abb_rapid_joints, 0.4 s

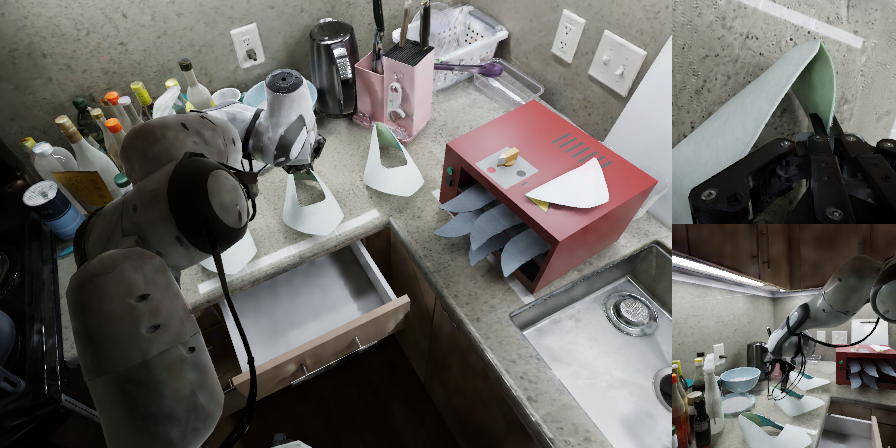R joints 27 52 -30 -83 41 142 114, 786 43 59, 28 5 -96, 72 -68 17, 6. Camera -11 -174 862, 60 13 -79, 8 -99 -10
MoveAbsJ [26.5,52.3,-30.2,-82.6,40.7,142.0,113.6], vmax, fine, tool0;
g_MoveTo 6.3;

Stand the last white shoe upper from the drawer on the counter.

MoveAbsJ [26.2,52.7,-30.3,-82.4,41.7,143.0,114.1], vmax, fine, tool0;
g_MoveTo 0.2;
